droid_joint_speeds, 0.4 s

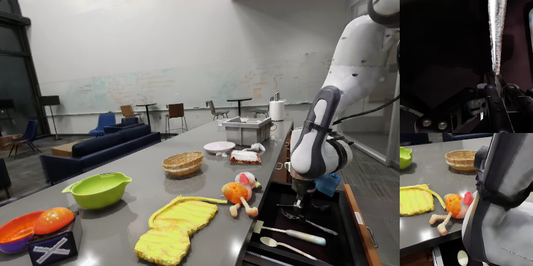R joints -1 20 1 -149 1 167 -23, 421 5 -86, -3 1 -100, -37 93 2, 7. Camera -25 573 404, 90 -37 -21, -39 -92 -8

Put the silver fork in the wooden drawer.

[0.00, 0.07, 0.00, 0.02, 0.00, 0.05, 0.00, 1.00]
